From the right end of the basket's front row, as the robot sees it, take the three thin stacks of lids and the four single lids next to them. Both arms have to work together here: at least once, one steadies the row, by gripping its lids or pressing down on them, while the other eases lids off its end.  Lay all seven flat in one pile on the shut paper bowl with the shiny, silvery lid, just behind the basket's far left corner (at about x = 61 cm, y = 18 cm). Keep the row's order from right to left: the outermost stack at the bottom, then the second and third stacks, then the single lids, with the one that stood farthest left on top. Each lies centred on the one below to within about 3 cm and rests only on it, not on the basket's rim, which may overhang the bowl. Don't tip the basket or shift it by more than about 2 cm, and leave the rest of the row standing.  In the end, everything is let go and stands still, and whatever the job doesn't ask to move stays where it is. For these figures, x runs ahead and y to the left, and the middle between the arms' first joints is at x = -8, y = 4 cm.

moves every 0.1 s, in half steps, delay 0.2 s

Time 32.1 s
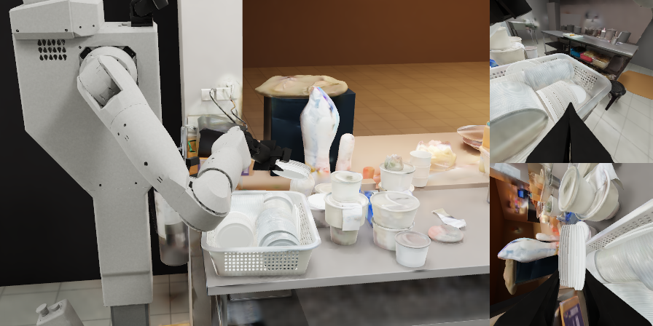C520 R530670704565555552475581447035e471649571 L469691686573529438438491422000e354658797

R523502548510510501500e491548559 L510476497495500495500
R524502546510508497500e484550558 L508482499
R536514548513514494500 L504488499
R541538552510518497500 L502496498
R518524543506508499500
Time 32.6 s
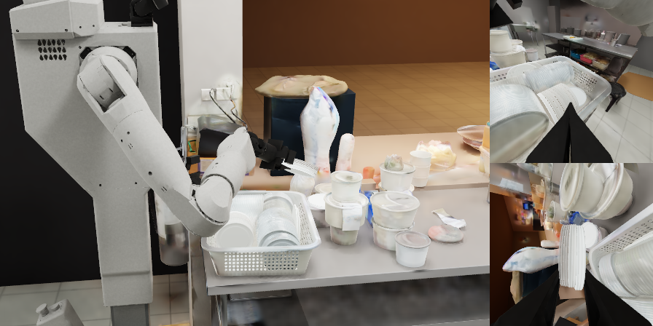C520 R540672714572550548468585458035e470659584 L470689686574526438438491422000e355658797

R522514542508508497500e473544561
R538520542511514495500e461552573
R550536544513520496500
R508540542508506501500
R513530538508506499500e467532558
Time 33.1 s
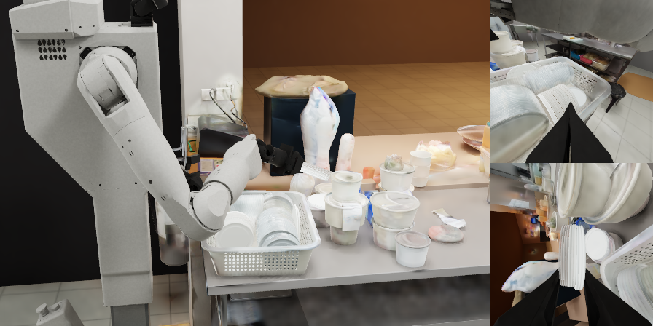C520 R551679722579545541466589470035e466669600 L470689686574526438438491422000e355658797

R535528537510514497500e463536576
R551536540513520496500
R521524539508508499500
R513522534506504499500
R525522522507506497500e472518555
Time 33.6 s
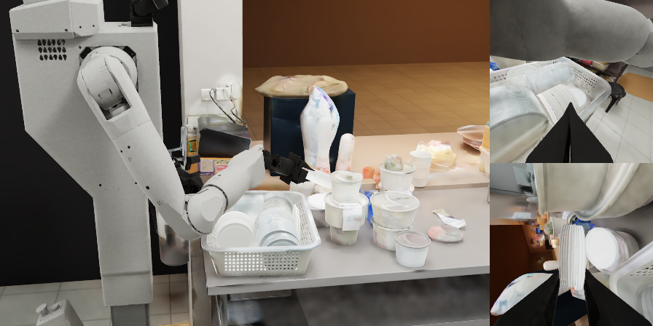C520 R557689733584541537463591481035e459676617 L470689686574526438438491422000e355658797

R531530512504508499500e468518556
R518524517504506499500
R499520524
R504510513
R510508503e485506520
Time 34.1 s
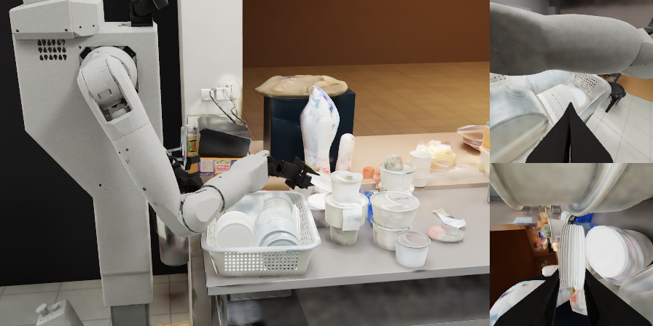C520 R563694735586539534464592486035e455679627 L470689686574526438438491422000e355658797

R514508498e485506520
R510510501
R501514506
R503512505
R506506503
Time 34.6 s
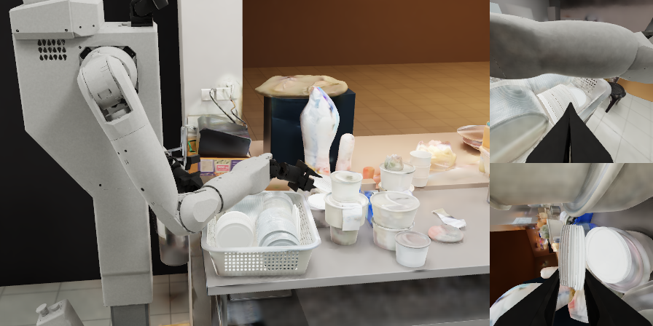C520 R566697735586539533464592486035e453680630 L470689686574526438438491422000e355658797

R504502503
R501498504e493502509
R499494504e493502509
R499496504
R499496504
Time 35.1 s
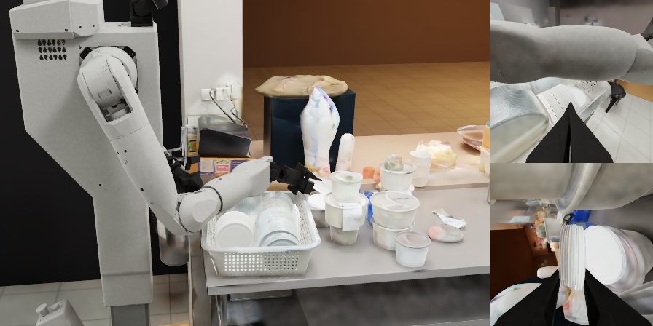C520 R566699736586539534464592486035e452680631 L470689686574526438438491422000e355658797

hold
hold
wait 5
R502510500500502500508
R502520500
R500532502496504514514
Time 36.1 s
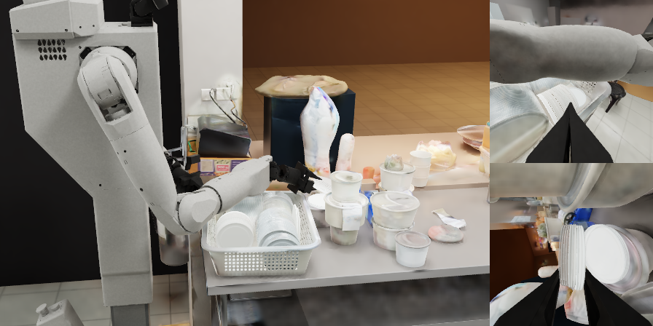C520 R566699736586538534464592486035e452680632 L470689686574526438438491422000e355658797

R496542497490502529510
R504516501487500533523
R514490502487500533518e541478522
R505482497487502533520e540478518
R488480496489502533511
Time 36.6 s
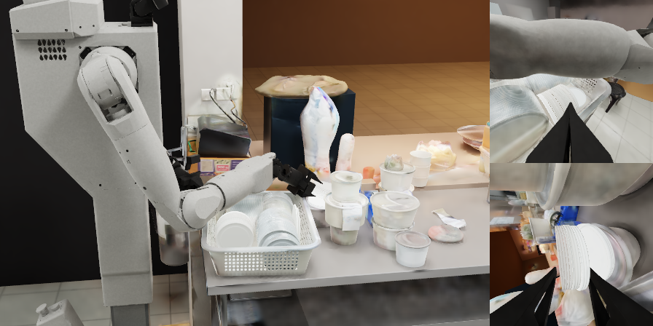C520 R566704736578555530449583480053e455678635 L470689686574526438438491422000e355658797

R465468489493500519507
R454452481
R445460474
R446486470
R451500473
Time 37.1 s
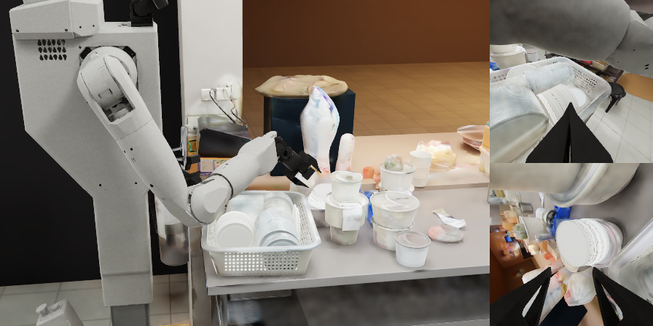C520 R560693736568568527436573476066e461675634 L470689686574526438438491422000e355658797

R449480475
R443456472
R469464477e571454425
R506470475e551466455
R522484477
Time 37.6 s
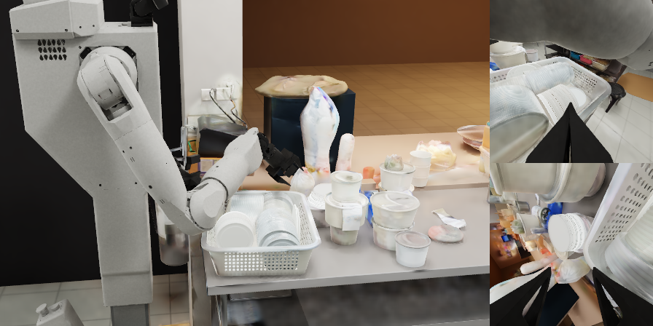C520 R543691732565571527434571475066e461675623 L470689686574526438438491422000e355658797

R510502489
R490514501
R490514499
R496508497
R498504498
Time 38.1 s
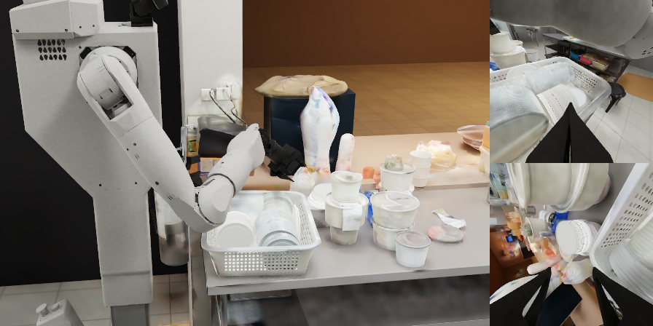C520 R547686729568568526436573475066e468671617 L470689686574526438438491422000e355658797

hold
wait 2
R495498491498492498500
R488494484499486494500
R479492467498478488500
R472494456496470483500
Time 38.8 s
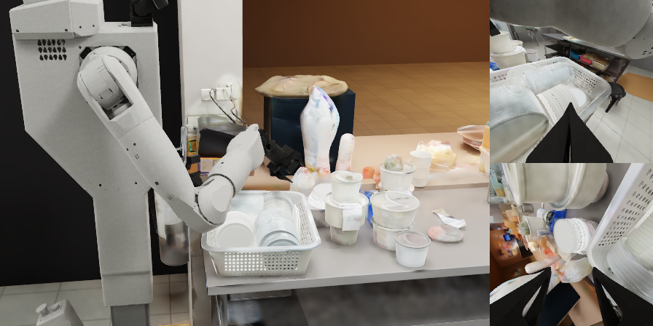C520 R545686729567569528437573473066e467671615 L470689686574526438438491422000e355658797

R467496449494468483500
R469496447494468483500
R471490449497468481500
R471490449497468481500
R469494449494468483500e489462406
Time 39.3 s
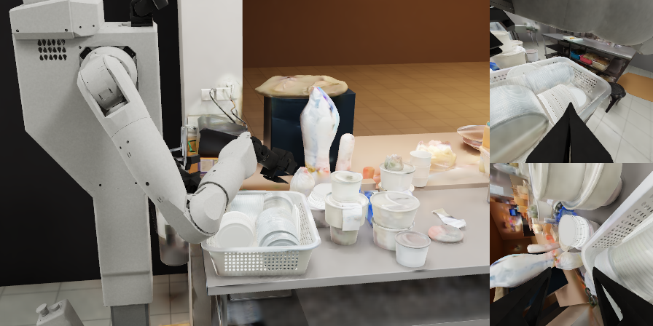C520 R538683720567559545458580457066e463669596 L470689686574526438438491422000e355658797

R467496449494468483500e489460408
R471496449495468481500
R473496450495468481500
R473498450495468481500
R473498450495468481500
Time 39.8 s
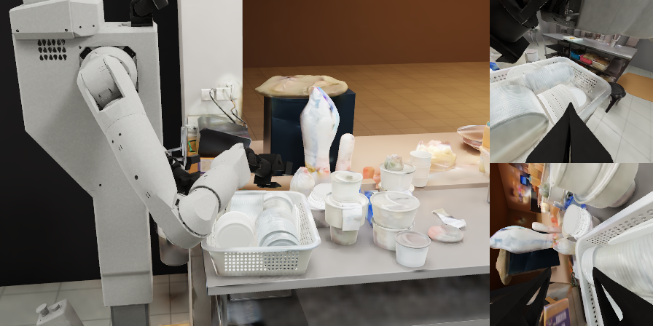C520 R529681710559550563486583447066e459661574 L470689686574526438438491422000e355658797

R464508442488476488500e473460434
R461510436480484495500e472462439
R464508454486490500500
R466508455484494502505
R463516446477496503505
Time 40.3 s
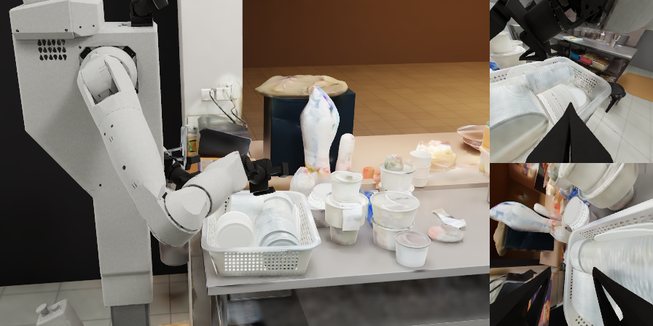C520 R521682698550551571506579439066e455651558 L470689686574526438438491422000e355658797

R458516443475494505500
R458520437475496505505
R462520440477496505505
R458522441477496505500
R475514462486498502500
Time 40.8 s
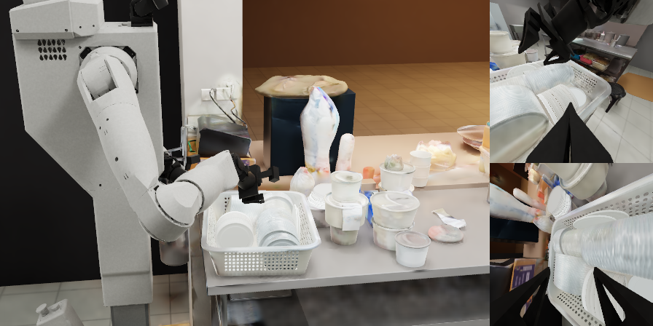C520 R511686685545565561506566425070e451644549 L470689686574526438438491422000e355658797

R475514462486496502505
R464520452479496503505
R456524443475496505500
R473516462485498504500
R477516462485498504500
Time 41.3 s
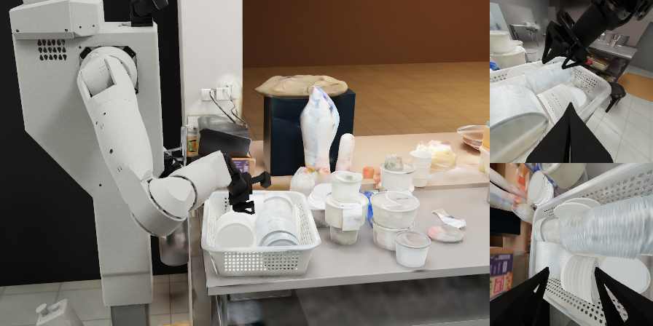C520 R503691673541576550505552415073e448638544 L470689686574526438438491422000e355658797

R464522452479496505500
R461522448477496505500
R471516462486496502500
R480512471490498503506
R480510471488498502506
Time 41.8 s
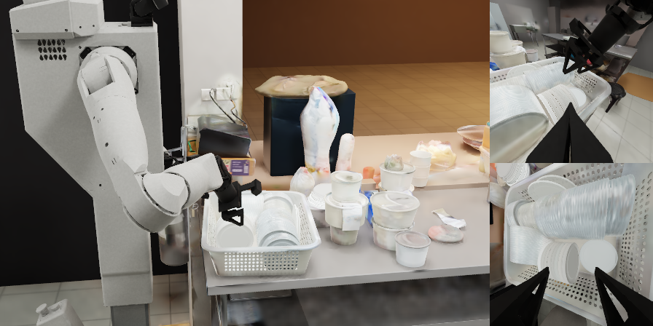C520 R495696662536585537505538408073e445633539 L470689686574526438438491422000e355658797

R480510473488498502505
R481510477492498501500
R484508482494498501500e505482493
R488506484494498501500e509480493
R500498486494498499500
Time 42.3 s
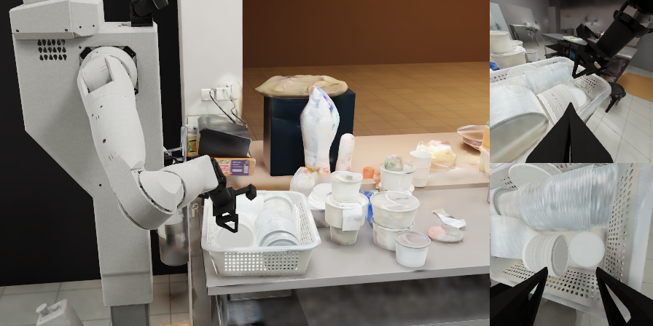C520 R490700656534589530506530405077e444630537 L470689686574526438438491422000e355658797

R510492489496500497500
R498500488494500499500
R492504489
R495500495
R497500495
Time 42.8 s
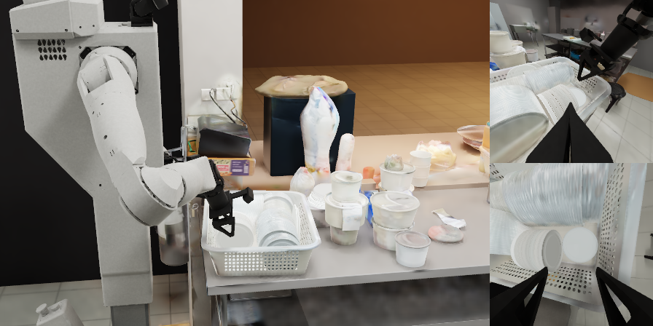C520 R488701653533591526506525403077e444628536 L470689686574526438438491422000e355658797

hold
hold
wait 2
R502510502496494499500
R506520503492490499500
R511536510490486499495
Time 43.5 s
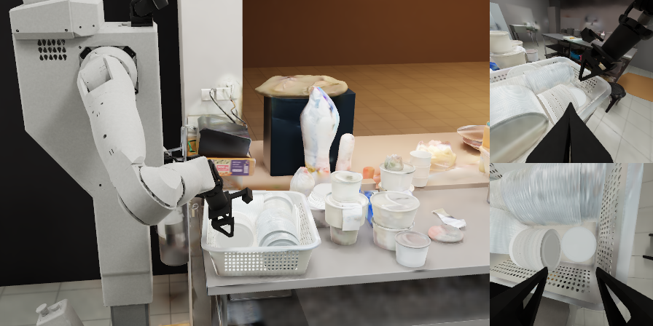C520 R488701652533591525507524403077e444628536 L470689686574526438438491422000e355658797

R514546514488482498495
R516550514486482496495
R516548514486482496490
R512548514486482498495e532522529
R512546512486482498490e533518527
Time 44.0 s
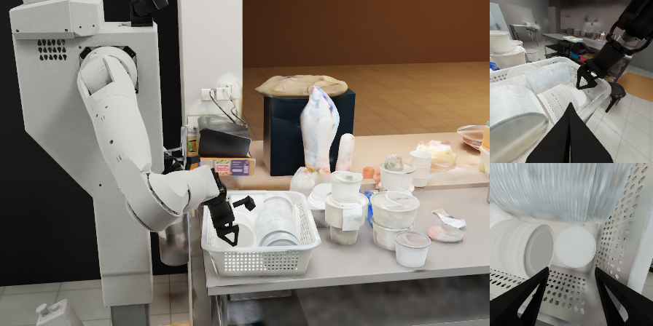C520 R490711653531593520521514403072e447633540 L470689686574526438438491422000e355658797

R519532511490486497490
R521522509497490495490
R505528505496490497495
R504530503494492499500
R499520504
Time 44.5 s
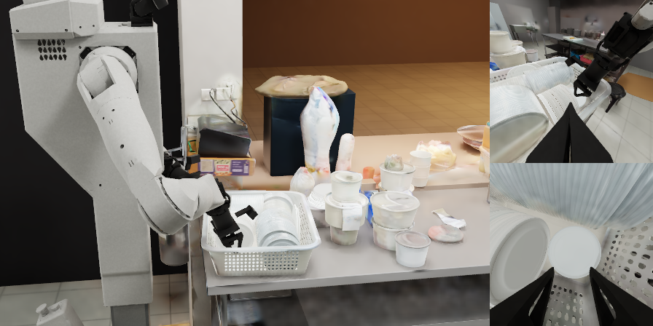C520 R492721655530594516533505406056e452638545 L470689686574526438438491422000e355658797

R501516508498494500500
R501518504498494498500
R499518504498494500500
R499512504
R503510505498496500500
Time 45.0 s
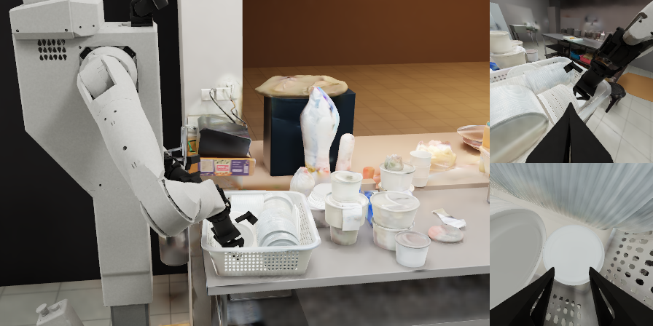C520 R492727655530594514538502408055e453640547 L470689686574526438438491422000e355658797

R501512504e511500506
R499514504498496500500e511500508
R505512505498496498500
R510506503
R503502505
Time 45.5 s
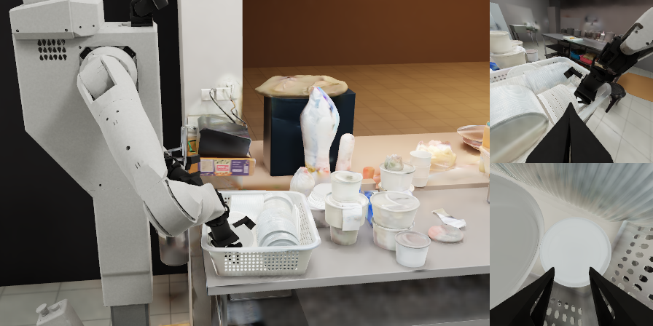C520 R490731655529595513541500409055e454640548 L470689686574526438438491422000e355658797

R502500502
hold
R503500505
R503498505
hold
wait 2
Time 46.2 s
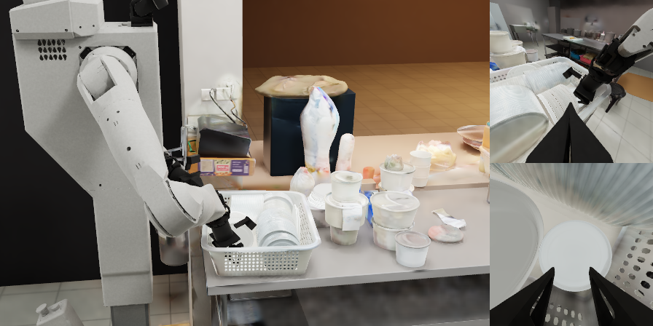C520 R491731655529595513542500409055e454641549 L470689686574526438438491422000e355658797

hold
R502504500
R506510501
R504512503
R502512500
R508508501500504498500
R514506500503510496500
R516506498503514494500
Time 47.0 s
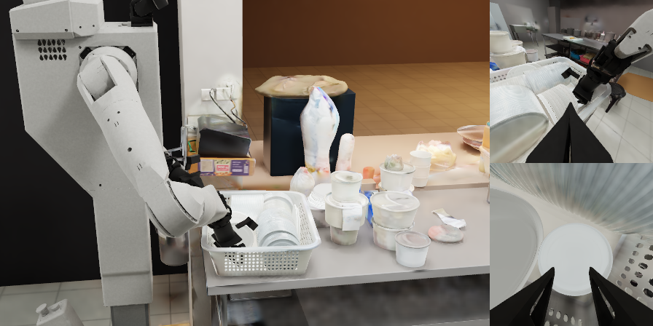C520 R492732656530594514542500409055e455642550 L470689686574526438438491422000e355658797

R513506496501514496500
R510506497501514496500
R512506498501514496500
R505506497500510498500
R507506497500510498500
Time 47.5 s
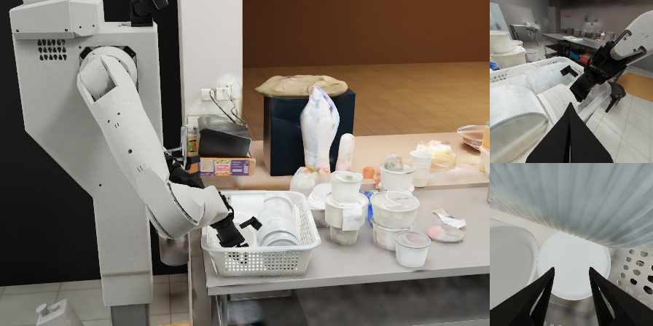C520 R497732657537592512532500405055e455643551 L470689686574526438438491422000e355658797

R510506497501512496500
R505506497500508498500
R501504496
R499504496
R499504496
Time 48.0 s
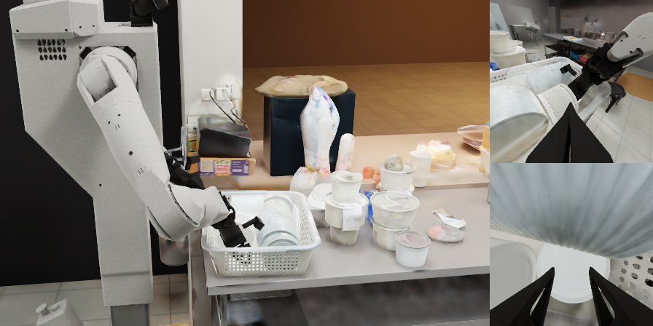C520 R500732657541591511525500403055e455644552 L470689686574526438438491422000e355658797

R499504496
R501502496
hold
R500492498
R500482498
R484478500503502508500
R478472499506506513500e522466489
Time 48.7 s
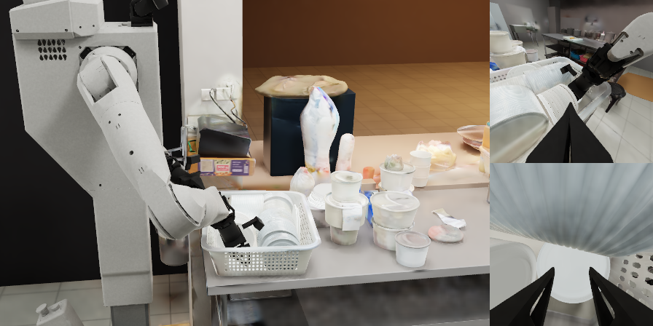C520 R499732657540591511524501403055e456643552 L470689686574526438438491422000e355658797

R472480496506512513508e533460495
R466492497504514515508
R480494499501508510506
R495488505503506507508
R493488509503508507508
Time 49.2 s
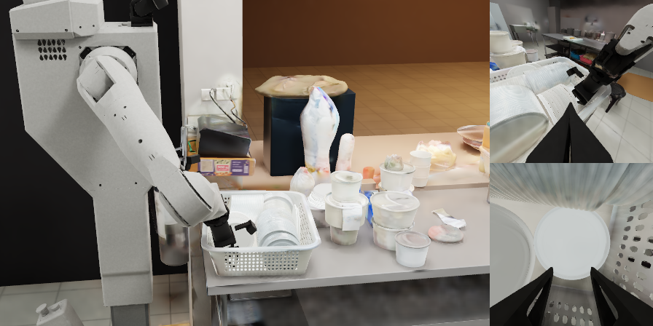C520 R488732653526596508515504401060e463635551 L470689686574526438438491422000e355658797

R479496505503510510505
R481498503501504508500
R491500507501504506500
R491504509501504506500
R489504508501504508500
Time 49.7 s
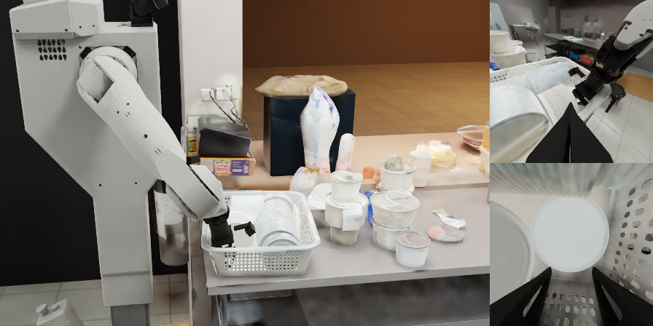C520 R486731654521597508509506401065e467632552 L470689686574526438438491422000e355658797

R491502507499504506500
R493506505
R495510505e511502510
R495510503500498500500
R495506503
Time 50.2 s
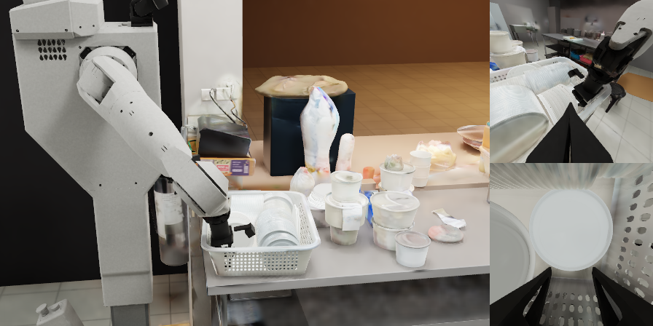C520 R485732654518598506505506400065e470631554 L470689686574526438438491422000e355658797

R495502505
R495500503
R495500503
R495500503
R495500503
R495500503
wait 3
R494500501499502506500
R490500501500506512500
R490502503500506512500
R494506499499502508500
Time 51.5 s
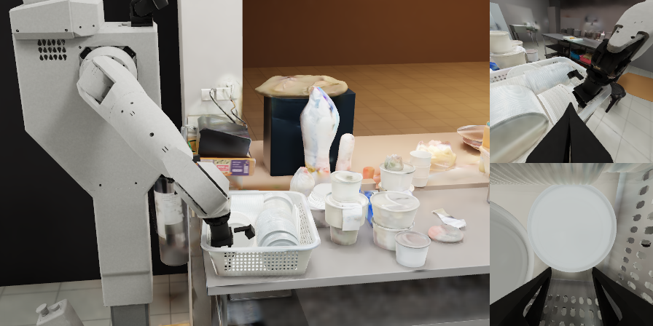C520 R485733655516599506504506400065e471632554 L470689686574526438438491422000e355658797

R498510500
R500512498
R500508498
R501504496e488510496
R501502496e488508496
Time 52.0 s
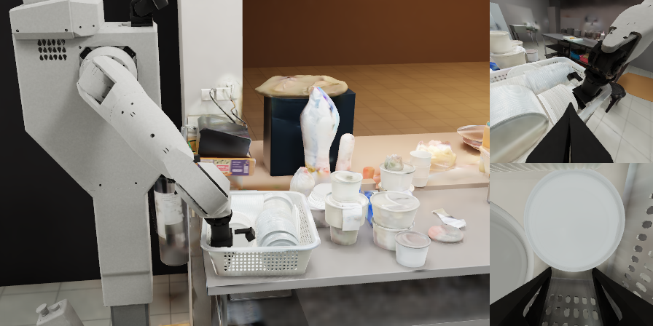C520 R484734656511599506503506400065e471633555 L470689686574526438438491422000e355658797

R493504493
R499500496
R503500496
R505498497
R503498496
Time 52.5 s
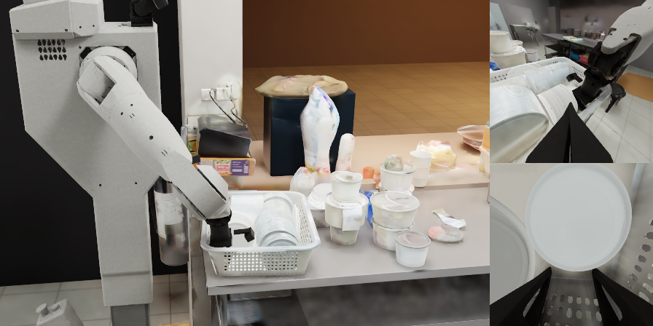C520 R483735657510599507503507400065e470634555 L470689686574526438438491422000e355658797

R503500496
hold
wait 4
R507500497500504498500
R510498497
R512498498503506496500
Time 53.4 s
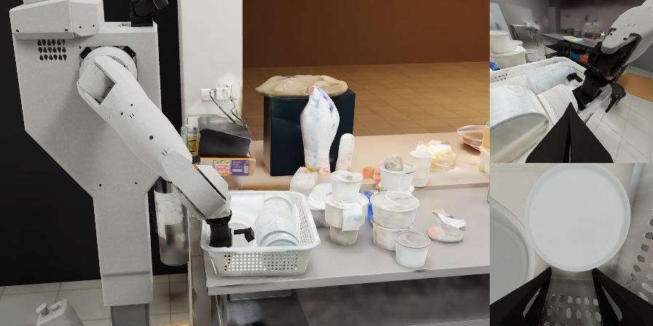C520 R483735656511599507503506400065e470634555 L470689686574526438438491422000e355658797

R512500500503506496500e487508494
R512500502e486510496
R504504501
R505500507
R503500507
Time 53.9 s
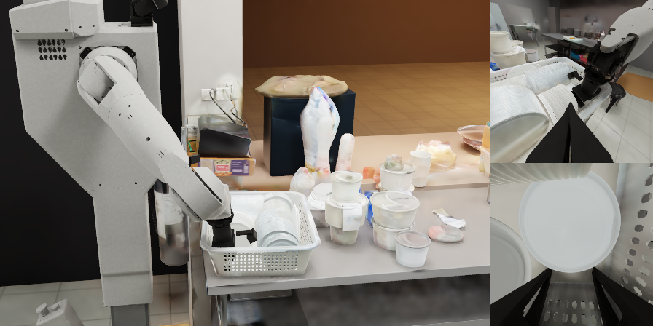C520 R485735655512599506498506400065e468635554 L470689686574526438438491422000e355658797

R503500507
R503500507
R503500507
R503500505
R504500503
hold
R504498503501500496500
R504496503
R506492503
R506490503503500496500
R506486503e491500493
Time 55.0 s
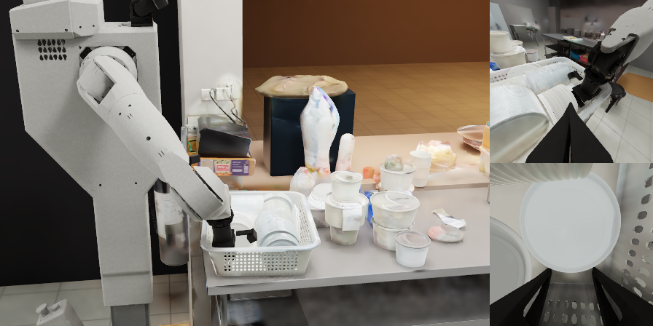C520 R485735655513599506499506400065e468634554 L470689686574526438438491422000e355658797

R502486502503502496500
R500484500505504497500
R496484499
R494490501
R495494503e490506497
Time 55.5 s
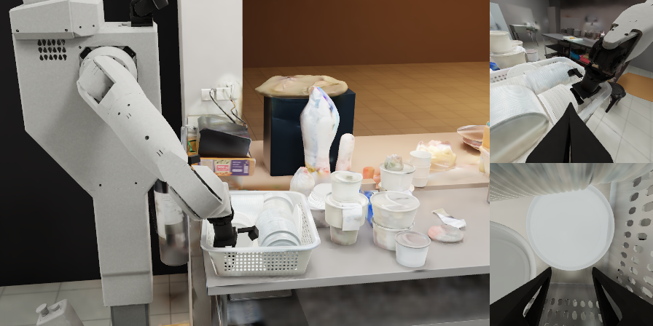C520 R487732654516598507497508400066e468633553 L470689686574526438438491422000e355658797

R495496505e490506497
R493498503
R494498501
R493498503
R496498501
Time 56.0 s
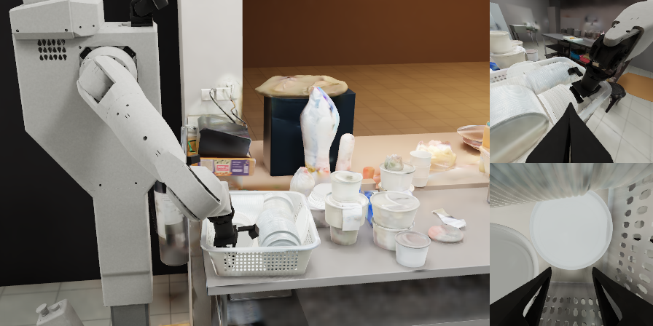C520 R488731655517598508496509400066e467633552 L470689686574526438438491422000e355658797

hold
hold
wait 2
R502500500497494493514
R502502498495488489514
R508502501495490491519
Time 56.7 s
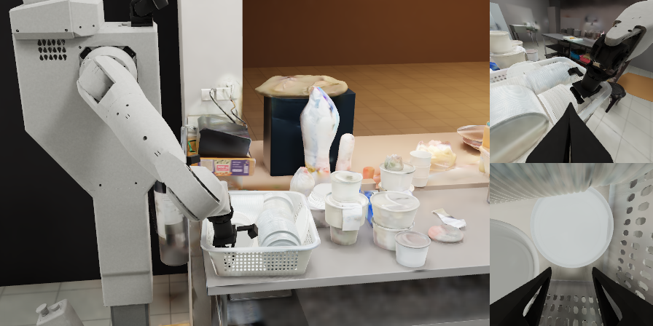C520 R487731655517598508497509400068e467633552 L470689686574526438438491422000e355658797

R500500500500500500514
R500500500500500500508
R504500499
hold
hold
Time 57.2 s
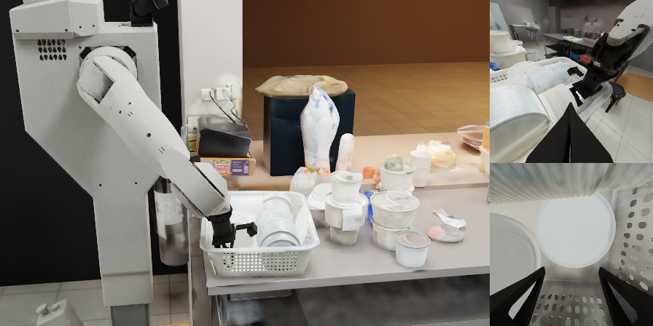C520 R487730655519598508501508400087e469632553 L470689686574526438438491422000e355658797

Re492508499
Re490508499
R494504499
hold
R504498501
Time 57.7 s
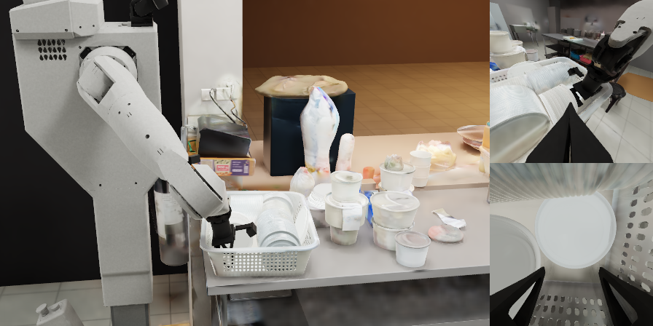C520 R487731655519598508500508400087e468632553 L470689686574526438438491422000e355659797

R504498501
R502500500500500500495 L518502490502498500500
R500500500500500500495 L537506481504494501500
R500500500500500500495 L561506470504492501500
R500500500500500500490 L570506466504490501500
R500500500500500500495 L570504466504490501500
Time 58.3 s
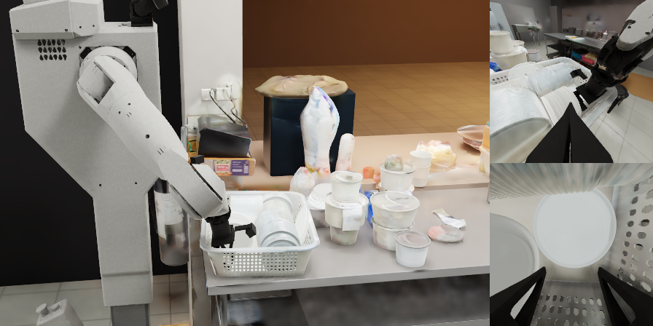C520 R486731655519598508501508400084e468632553 L475690684576527440440492420000e357663793

R498500502500502500490 L572500474504488501500
R494500501500504500490 L575500482506484501500
R493500503500504502490 L575500486506482499500
R494502501499502504492 L576498491504482499500
R497502504499502504494 L577496497504480501500
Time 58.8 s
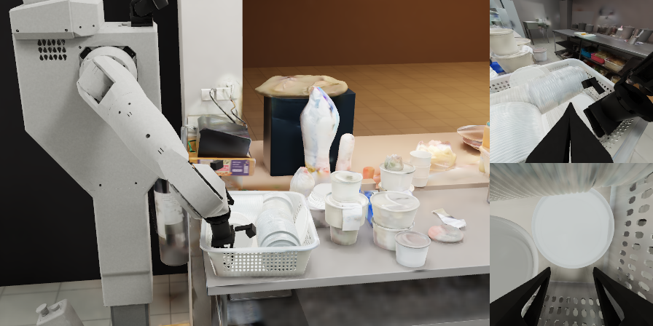C520 R486732654519598507499508400067e468632553 L492691679581531450449495414000e366675778

R495506503501504504500 L574496503506478501500
R497506504 L572496504506476503500
R498508502 L577500511505474505500
R500508502e488514500 L560500507503480505500
R500504502e488514498 L548504505503480510500
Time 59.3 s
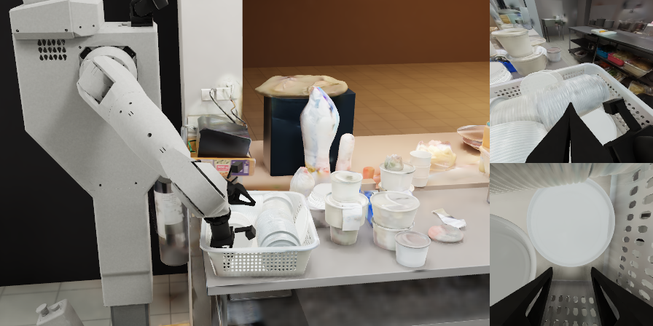C520 R486732654517598507497507400062e469632553 L509692679588535468466498406000e375683762

R490506499 L543510510504476517500
R492504497 L531510510502482512500
L525506497499488510500
L526510504501488510500
L524516503503488510500
